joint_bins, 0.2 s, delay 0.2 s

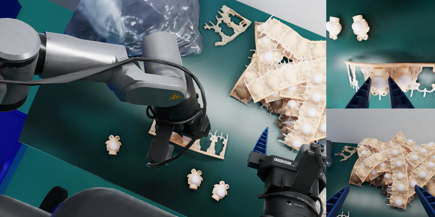R joints 16 -50 29 -133 20 43 -32, 345 -215 188, 82 13 -56, 15 -99 -1, 101. L joints -63 25 -81 -74 -95 -56 34, 288 -26 57, -23 -32 -92, -4 95 -32, 24. Camera 169 -17 1073, 15 7 -99, 41 -91 0

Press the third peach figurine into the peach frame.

128 125 134 122 106 143 128 116 126 134 129 119 129 125 125 98
